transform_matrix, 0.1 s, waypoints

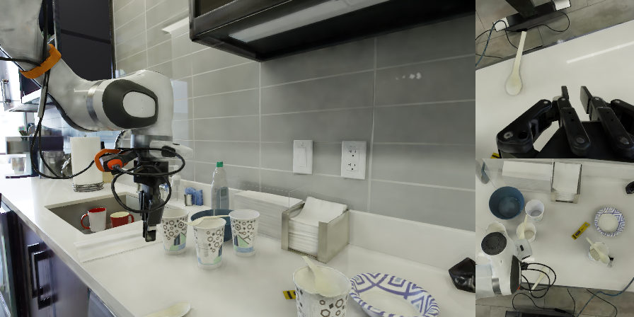R 395 106 123, -7 0 -100, 29 96 -2, 24. Camera 106 -423 345, 74 67 -10, 67 -74 -1
matrix: -0.955 0.287 -0.074 0.395 0.288 0.958 0.005 0.106 0.073 -0.017 -0.997 0.123; gripper: 0.024

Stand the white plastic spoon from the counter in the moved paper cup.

matrix: -0.924 0.376 -0.072 0.355 0.374 0.927 0.039 0.080 0.082 0.009 -0.997 0.102
